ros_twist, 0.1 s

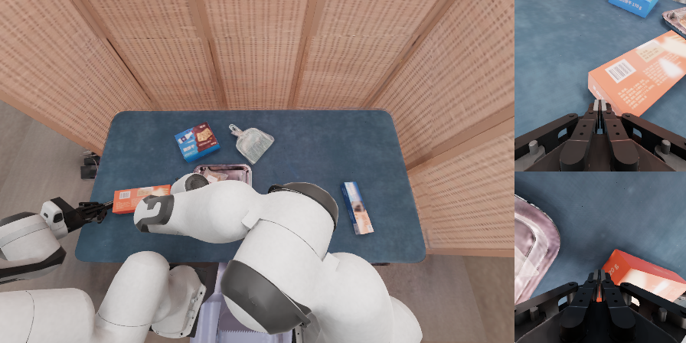R 322 343 35, 5 53 -85, -69 63 36, 1. L 254 596 37, 60 -37 -71, -40 -91 14, 1. Camera 167 -15 861, 34 5 -94, 12 -99 0

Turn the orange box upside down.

right_twist: {linear: {x: -0.007, y: -0.037, z: -0.005}, angular: {x: 0.00, y: 0.00, z: 0.00}}
right_gripper: {position: 0.000}
left_twist: {linear: {x: -0.020, y: 0.030, z: -0.004}, angular: {x: 0.00, y: 0.00, z: 0.00}}
left_gripper: {position: 0.000}
